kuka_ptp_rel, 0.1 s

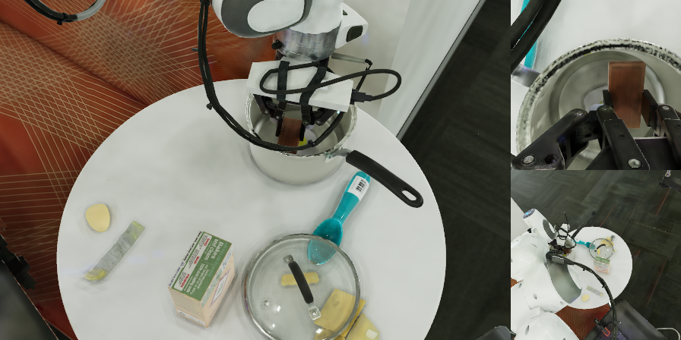R joints -14 52 -8 -77 -2 122 -56, 654 -267 84, -16 -9 -98, -60 80 2, 32. Camera 253 -644 875, 34 39 -86, 75 -66 0

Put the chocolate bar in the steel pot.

PTP_REL {A1 0.00, A2 0.50, A3 -0.03, A4 0.14, A5 0.01, A6 0.35, A7 -0.05}
GRIP(0.1)
